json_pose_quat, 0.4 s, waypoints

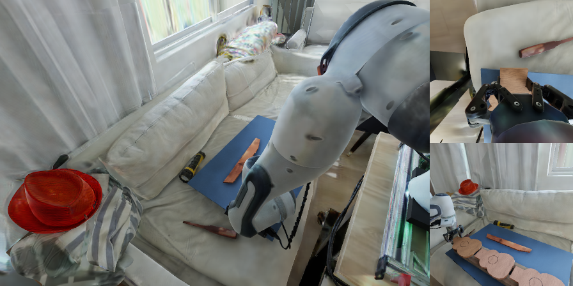R 413 206 96, -1 -1 -100, 100 6 -1, 67. Camera 261 548 856, 49 -54 -68, -78 -62 -7
{"arm": {"position": [0.413, 0.206, 0.096], "rotation": [0.002, -0.686, -0.728, 0.008], "gripper": 0.067}}

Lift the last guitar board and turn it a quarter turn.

{"arm": {"position": [0.417, 0.211, 0.083], "rotation": [0.002, -0.687, -0.727, 0.001], "gripper": 0.026}}
